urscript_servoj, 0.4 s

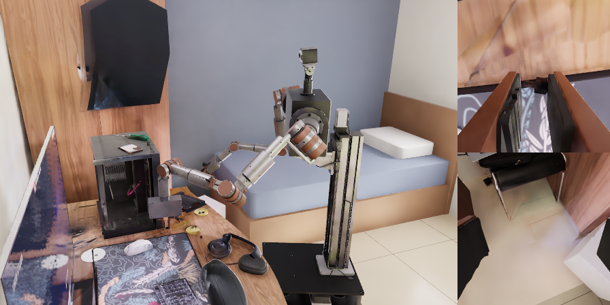R joints -102 78 112 -100 25 46 -10, 660 -452 -55, 74 2 -67, 1 -100 -2, 72. L joints -132 -65 128 -69 -47 89 42, 727 400 50, 2 -9 -100, -97 -24 0, 15. Torso joints 569. Base. Camera 371 1986 988, 4 -94 -34, -100 -5 0
servoj([-1.7741, 1.3619, 1.9539, -1.7501, 0.4433, 0.8062, -0.1716]) # right
rq_move(0) # right
servoj([-2.3081, -1.1318, 2.2401, -1.2035, -0.8184, 1.5535, 0.7277]) # left
rq_move(203) # left
set_torso([0.569])
set_base([0.000, 0.000, 0.0000])

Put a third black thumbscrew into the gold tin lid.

servoj([-2.2987, -1.1208, 2.2378, -1.2494, -0.8199, 1.5688, 0.7024]) # left
rq_move(247) # left
set_base([0.000, 0.000, -0.0001])
